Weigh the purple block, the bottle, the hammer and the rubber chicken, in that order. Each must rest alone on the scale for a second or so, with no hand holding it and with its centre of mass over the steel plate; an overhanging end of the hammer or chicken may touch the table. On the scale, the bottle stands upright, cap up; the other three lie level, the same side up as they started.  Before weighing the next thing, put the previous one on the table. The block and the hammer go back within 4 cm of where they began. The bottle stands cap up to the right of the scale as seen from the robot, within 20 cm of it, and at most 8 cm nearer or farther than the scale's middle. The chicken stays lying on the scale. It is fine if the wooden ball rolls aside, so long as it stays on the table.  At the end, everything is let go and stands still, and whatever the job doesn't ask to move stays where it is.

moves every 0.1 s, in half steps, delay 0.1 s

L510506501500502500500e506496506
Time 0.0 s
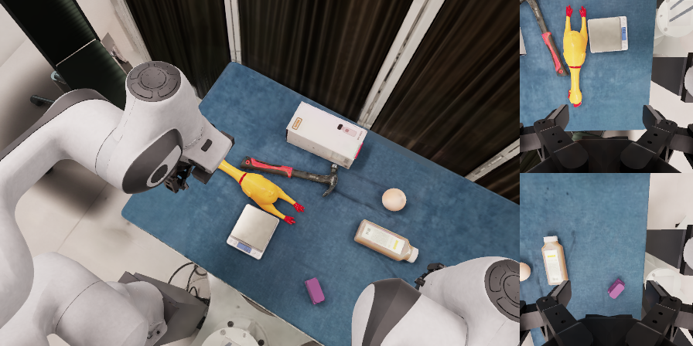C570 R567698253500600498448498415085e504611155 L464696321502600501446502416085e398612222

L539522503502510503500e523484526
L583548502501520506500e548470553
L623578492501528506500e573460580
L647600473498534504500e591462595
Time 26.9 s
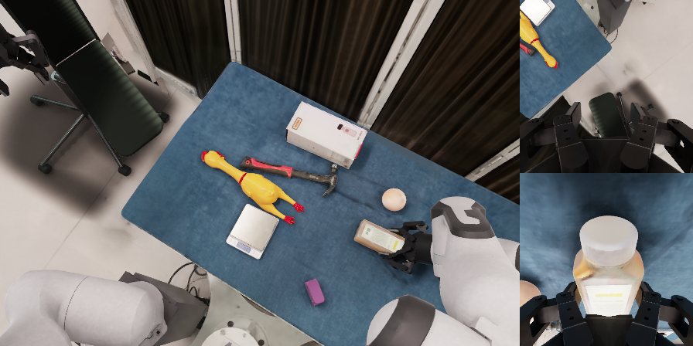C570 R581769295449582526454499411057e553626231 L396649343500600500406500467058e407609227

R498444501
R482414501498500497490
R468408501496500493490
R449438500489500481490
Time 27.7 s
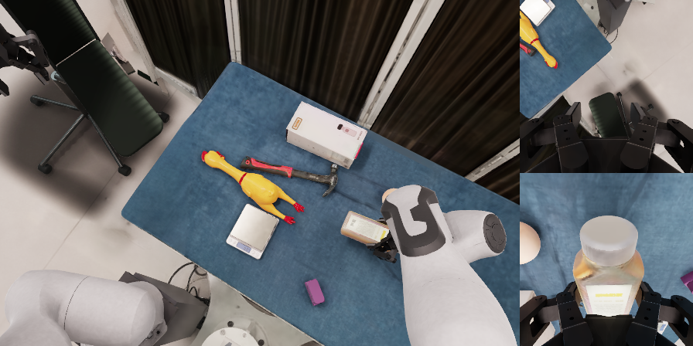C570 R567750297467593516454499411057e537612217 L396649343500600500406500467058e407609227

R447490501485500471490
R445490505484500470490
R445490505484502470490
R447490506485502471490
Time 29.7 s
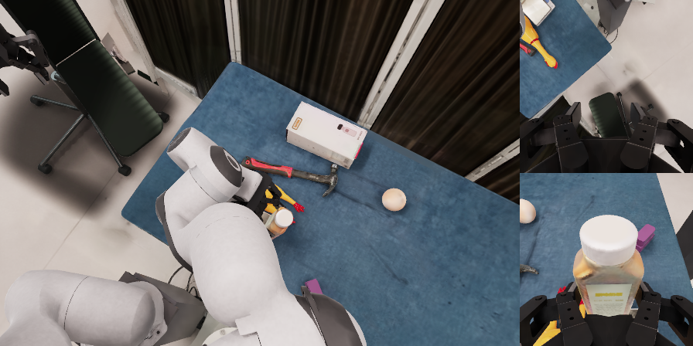C570 R506743303563569464451499413057e498628236 L396649343500600500406500467058e407609227

R445494514485502471490
R458506511490502480490
R466514509496500489490
R487514505
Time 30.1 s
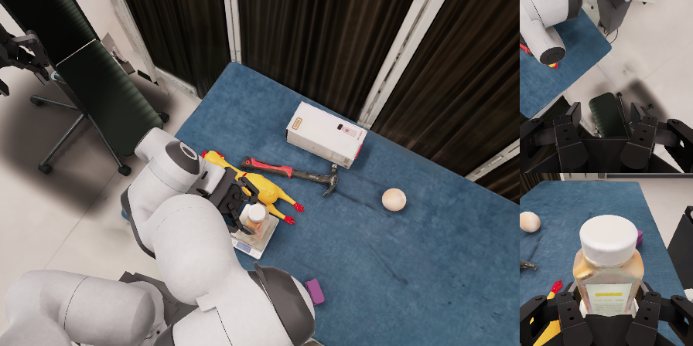C570 R495745305573554458451500413057e488641243 L396649343500600500406500467058e407609227

R499508503
R503504501
R503502501
R500500500
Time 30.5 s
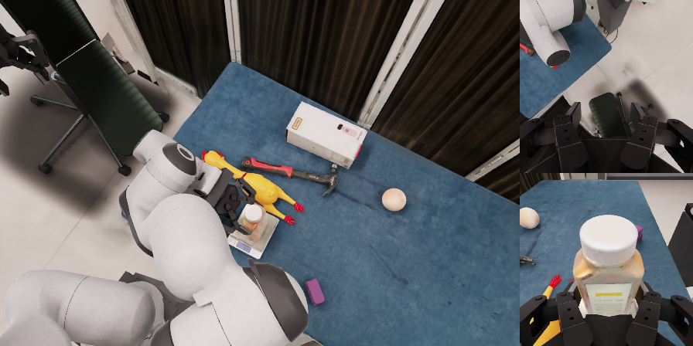C570 R494748305574553458451499413057e486645244 L396649343500600500406500467058e407609227

R500500500
hold
R501496502
R501494502500500500528
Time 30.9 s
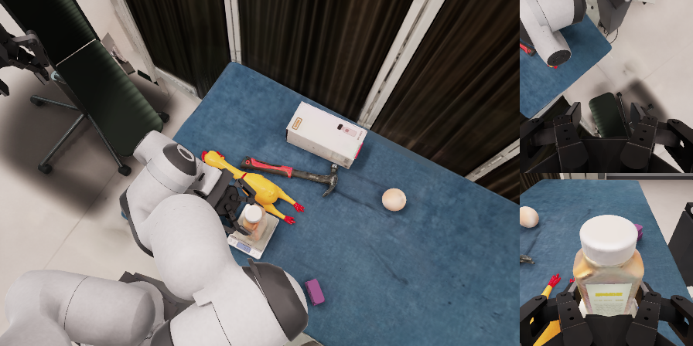C570 R494749305574553458451499413057e486645245 L396649343500600500406500467058e407609227

R499494503500500500528
R496490505499500498528
R490490506499500498521
R474484515500500500513
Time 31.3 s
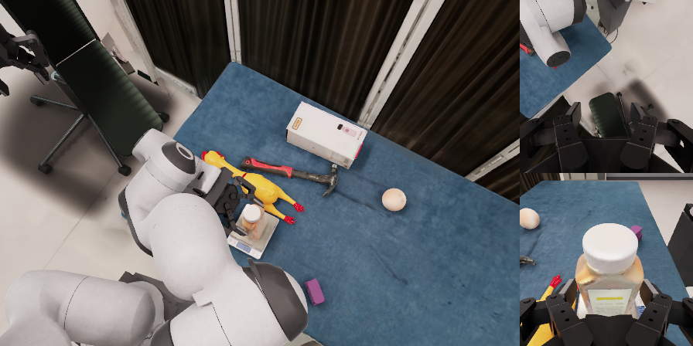C570 R493747306574553458450500413076e486645245 L396649343500600500406500467058e407609227

R462476522
R474482515
R493496504
R505508497
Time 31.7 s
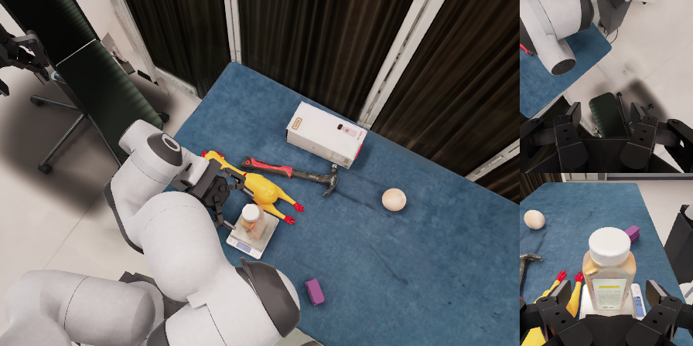C570 R488743309574553458450500413085e484648245 L396649343500600500406500467058e407609227

R501504502
hold
hold
hold
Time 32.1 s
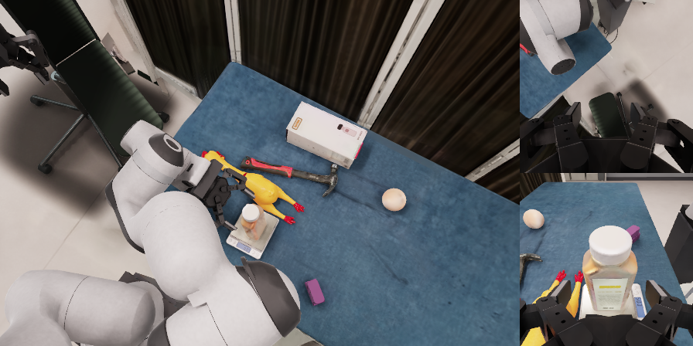C570 R488744309574553458450500413085e484648245 L396649343500600500406500467058e407609227

hold
R514514492
R526526485
R528526484
R518514491
R506502499
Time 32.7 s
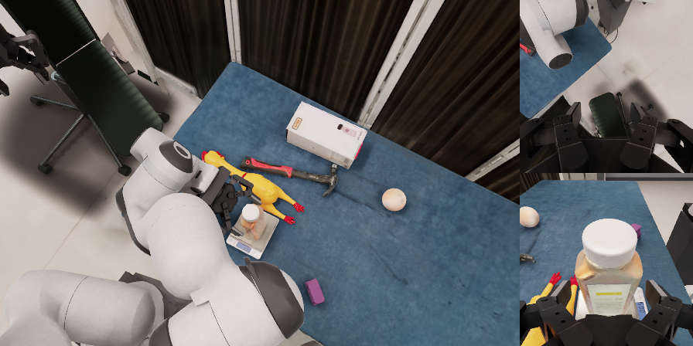C570 R492748306573553457450499413085e485647245 L396649343500600500406500467058e407609227

R506504499
R504504500502500499460
R504502500502500499460
R503498501500500500460
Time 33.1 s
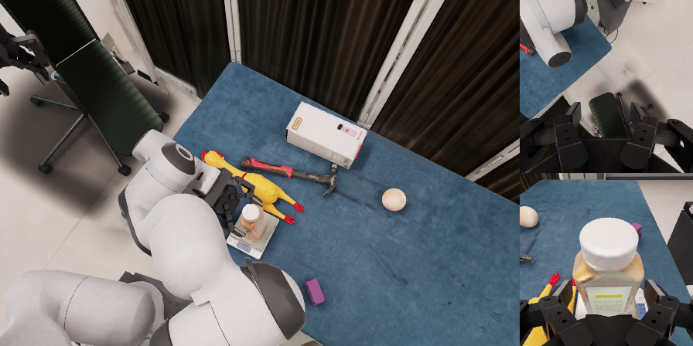C570 R493749305573553457450500413077e485646245 L396649343500600500406500467058e407609227

R503498501500500500460
R503500501500500500460
R503500501500498500460
R509478492500500500460
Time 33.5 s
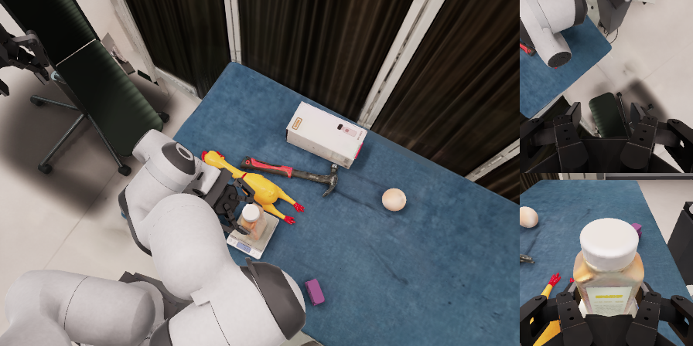C570 R493749306573553457450500413058e486645244 L396649343500600500406500467058e407609227

R515456482500500500460
R523458465501506502490
R531478454501512502490
R537504448501516502490
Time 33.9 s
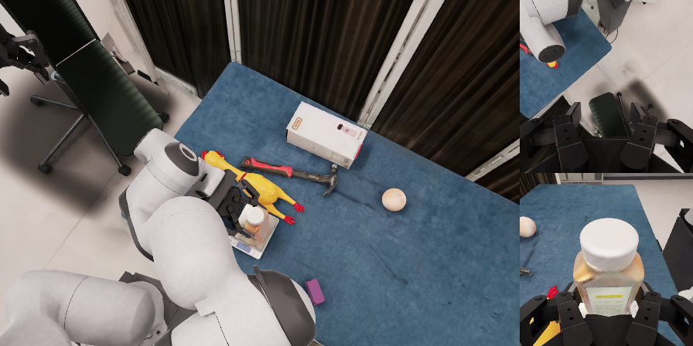C570 R496742301572554456447500415057e489638241 L396649343500600500406500467058e407609227

R536506451502514503490
R531500451504514502490
R530498449504514502490
R531506451502514503490
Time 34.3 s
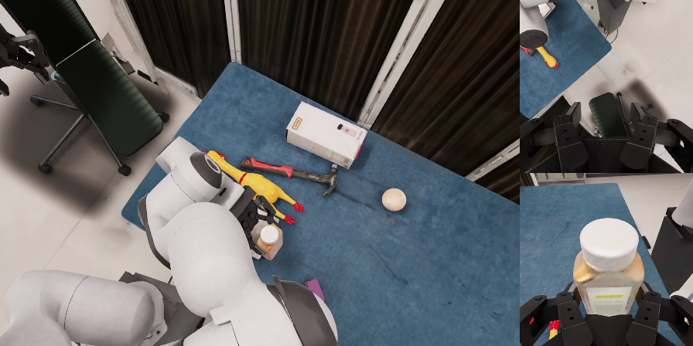C570 R504743290566555449438500421057e494631237 L396649343500600500406500467058e407609227

R531510451502514503490
R529510455501512502490
R522512463501508502490
R516510472501506502490
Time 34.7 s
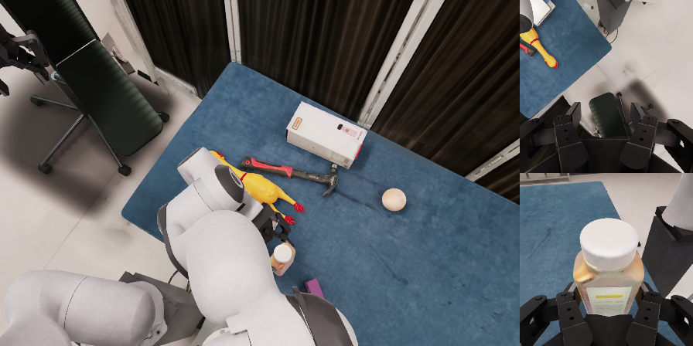C570 R511746280560557443431500427057e498626234 L396649343500600500406500467058e407609227

R512512481
R509512488
R505514492
R503510493
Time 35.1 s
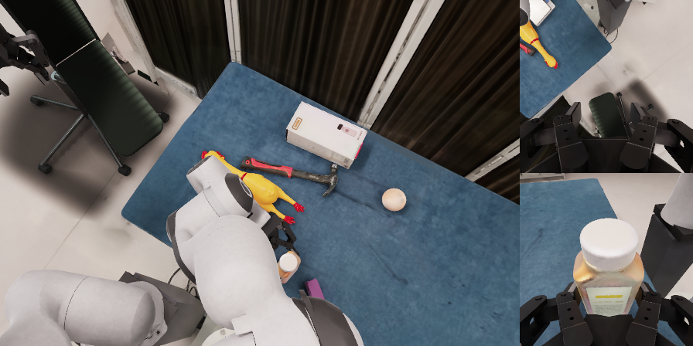C570 R513749276558558442430499429057e499625234 L396649343500600500406500467058e407609227

R502510499
R501512502
R501508502
R499504503
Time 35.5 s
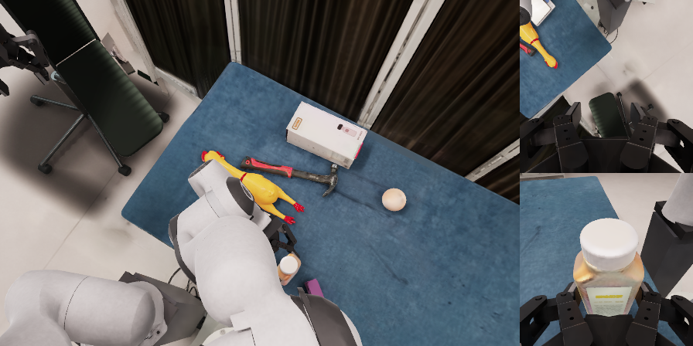C570 R514752275558558442430499429057e498626234 L396649343500600500406500467058e407609227

R499500503
R499502503
hold
hold
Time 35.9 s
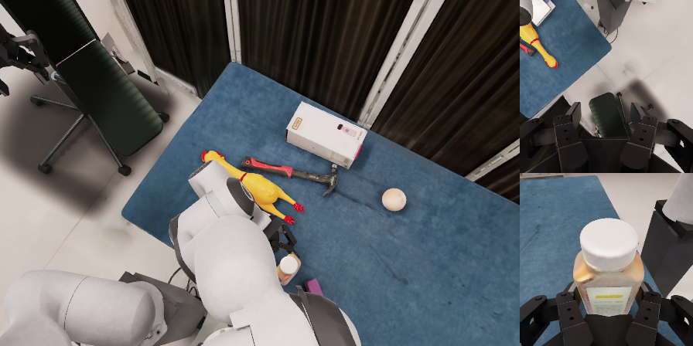C570 R514753276558558443430499429057e498627235 L396649343500600500406500467058e407609227

hold
R498498501500502500528
R500498500500502500528
R500498500500500500528
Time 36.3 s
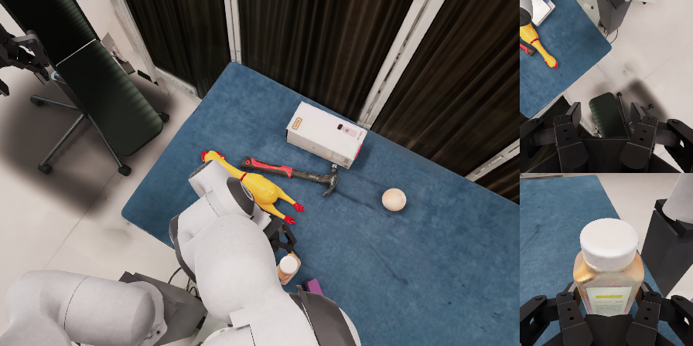C570 R514752276558558442430500429061e498627235 L396649343500600500406500467058e407609227

R498500501500500500521
R500502500500500500513
hold
hold
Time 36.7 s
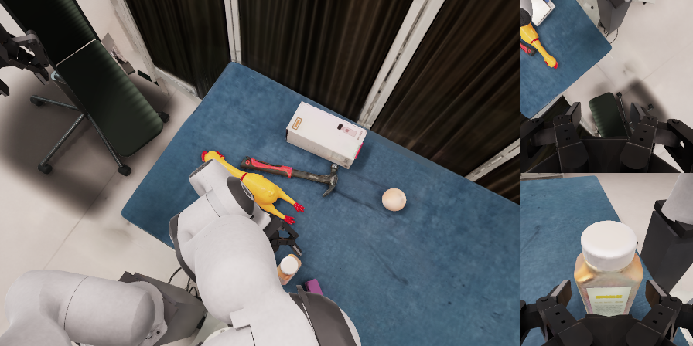C570 R514752276558558442429500429085e498627235 L396649343500600500406500467058e407609227

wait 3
R482484517
R468468536
R465462551501498502500
R476472554501496506500
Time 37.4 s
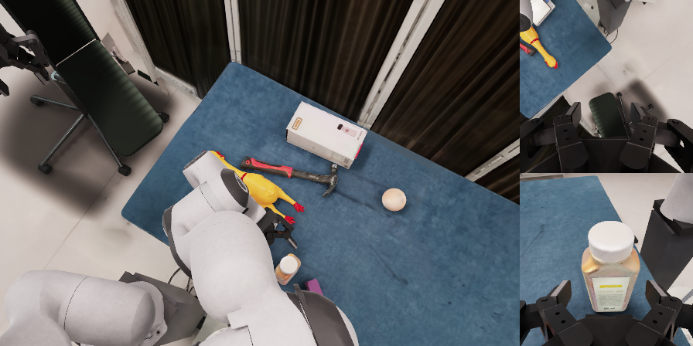C570 R510748281558559443430500429085e498627235 L396649343500600500406500467058e407609227

R496490556506492515500
R504496561511488522500
R512502560514486524500
R518504557513486522500
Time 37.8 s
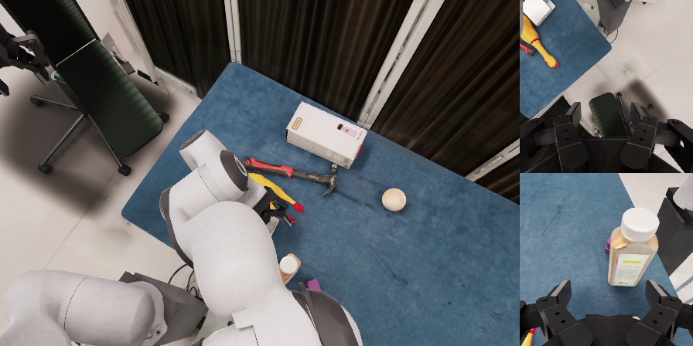C570 R508746294554569451435496424085e499627236 L396649343500600500406500467058e407609227

R519510556513484522500
R522512557512484523500
R521512555513486525460
R521512555514486524460
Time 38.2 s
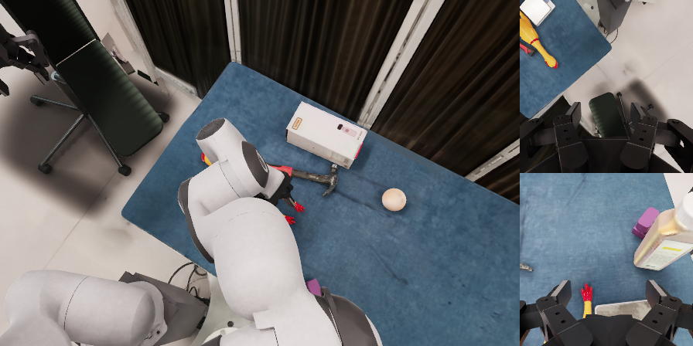C570 R512748307545582464445494417083e504625235 L396649343500600500406500467058e407609227

R518512554514486524460
R516512554513486525463
R516512558513486525472
R519512559513486525481
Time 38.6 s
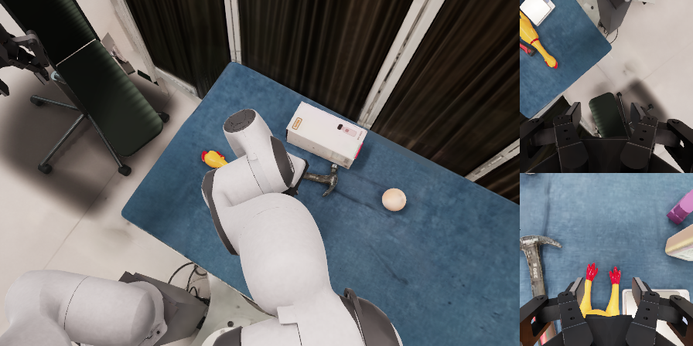C570 R516751320532592477455494411051e510624236 L396649343500600500406500467058e407609227

R515512556513486525490
R513512557513486525500
R508506533506492515500
R506508529505492513500
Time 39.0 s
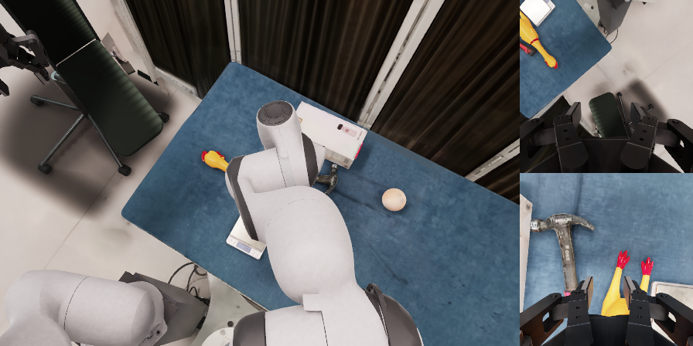C570 R521753331518598488465495406036e515626239 L396649343500600500406500467058e407609227

R502506534508490514500
R510506541509492515500
R510506517503494510500
R498504515502496508500
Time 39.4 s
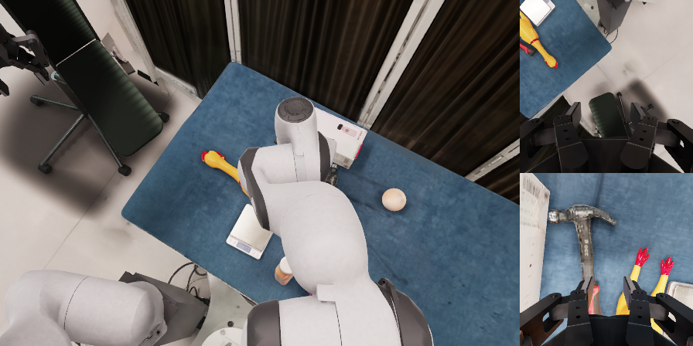C570 R523754338509599494471497404036e519628242 L396649343500600500406500467058e407609227

R496502516504496507500
R505502520505494509500
R506504515502496508500
R501502513502496508500
